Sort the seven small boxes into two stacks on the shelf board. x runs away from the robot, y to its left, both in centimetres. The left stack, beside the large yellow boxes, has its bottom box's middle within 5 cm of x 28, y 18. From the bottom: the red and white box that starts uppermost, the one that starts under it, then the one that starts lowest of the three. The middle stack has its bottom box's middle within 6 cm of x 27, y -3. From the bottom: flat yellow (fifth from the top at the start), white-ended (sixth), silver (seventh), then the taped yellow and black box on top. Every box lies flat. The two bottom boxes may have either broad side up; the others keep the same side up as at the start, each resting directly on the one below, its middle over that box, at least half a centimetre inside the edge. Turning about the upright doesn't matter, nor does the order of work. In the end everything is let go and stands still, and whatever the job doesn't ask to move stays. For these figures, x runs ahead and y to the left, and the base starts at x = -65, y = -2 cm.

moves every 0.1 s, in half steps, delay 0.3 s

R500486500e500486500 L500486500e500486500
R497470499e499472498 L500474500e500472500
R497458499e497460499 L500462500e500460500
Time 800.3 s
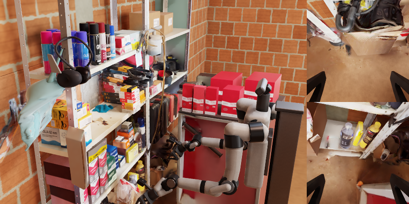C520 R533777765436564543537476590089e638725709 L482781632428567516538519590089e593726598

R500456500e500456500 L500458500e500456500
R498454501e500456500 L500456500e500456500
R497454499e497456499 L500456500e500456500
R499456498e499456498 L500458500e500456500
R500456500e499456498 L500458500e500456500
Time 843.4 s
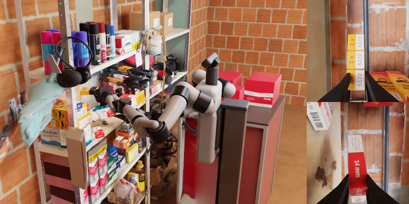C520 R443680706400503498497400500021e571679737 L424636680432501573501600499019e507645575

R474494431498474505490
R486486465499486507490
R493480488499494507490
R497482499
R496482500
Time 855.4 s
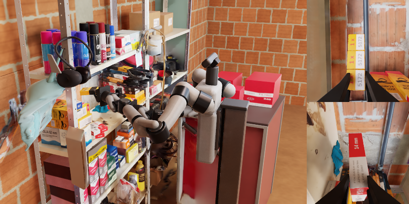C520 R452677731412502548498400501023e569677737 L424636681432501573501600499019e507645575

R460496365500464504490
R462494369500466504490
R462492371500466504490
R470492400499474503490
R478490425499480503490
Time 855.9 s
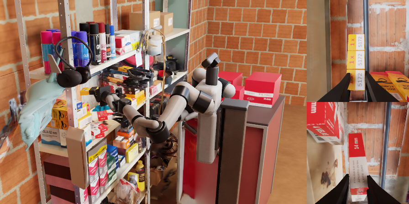C520 R442679697402502517498400500023e562680730 L424636681432501573501600499019e507645575

R488488464500490504490
R494486490
R497488499
R497490499
R497488499
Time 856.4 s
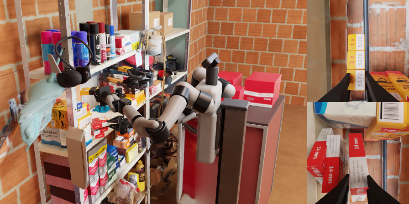C520 R438681678400501500499400500023e556681724 L424636680432501573501600499019e507645575

R497488499
R497490499
R498492501
R498494501
R499496503
hold
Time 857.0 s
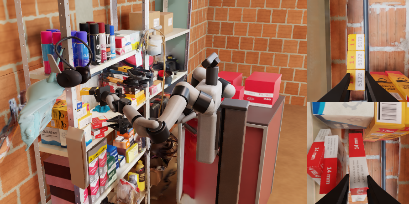C520 R437680677400500500500400500023e556680724 L424636680432501573501600499019e507645575

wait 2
R498510501
R498522501
R500532500
R501534497
R500524496498500496537
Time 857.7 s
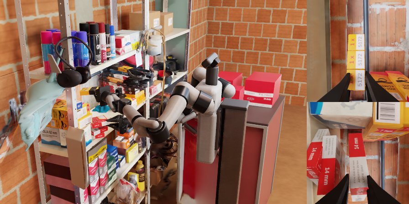C520 R437680678400499499501400500023e556680723 L424636680432501573501600499019e507645575

R501510497499500498537
R501506497499500498527
R504508498499502498507
R504506498
R504508498
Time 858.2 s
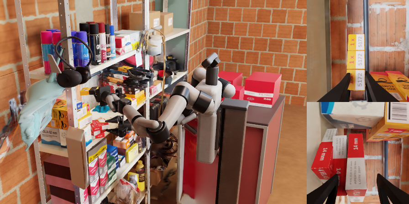C520 R436684678400499499501400499055e556682722 L424636680432501573501600499019e507645575

R503506501
R527506502
R552506500
R570508513500500496500
R571514536501504491500
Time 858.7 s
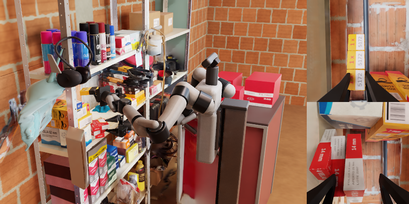C520 R437683678400498500502400500059e557681723 L424636680432501573501600499019e507645575

R551498578499512487500
R530486606500516485500
R519476632500520483507
R519472641501520482507
R520466641499518481508
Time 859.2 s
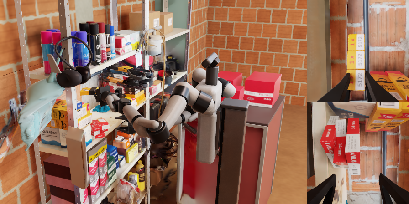C520 R450682685400503504497400502059e567680732 L424636680432501573501600499019e507645575

R522470640498518479505
R528470638496520474508
R531472634494518470506e537410560
R533466634494518468510e536398557
R534464637495518465507
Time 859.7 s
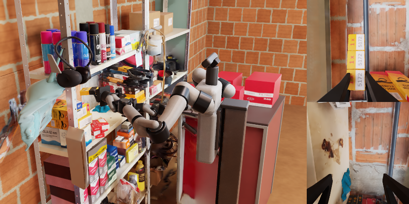C520 R454676716403517519484401506069e575670745 L424636680432501573501600499019e507645575

R536464630493516466510
R534468622493516466506
R528478590493512473506
R520480570496508480500e513432510
R511494539497504488500e507456506
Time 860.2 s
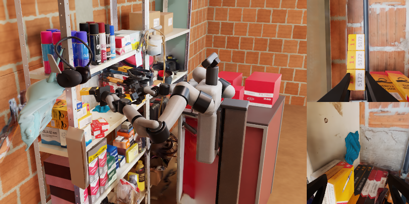C520 R462668753418547532457412520084e585647758 L424636680432501573501600499019e507645575

R505494517
hold
hold
hold
R484508509498502494494
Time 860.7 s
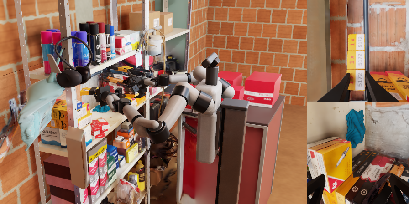C520 R466664765425556535449417524088e587637760 L424636680432501573501600499019e507645575

R467512520496506491494
R437514532494510490482
R416512537491512489486
R404514541488516486477
R400514536488516486486
R417518523489510485486
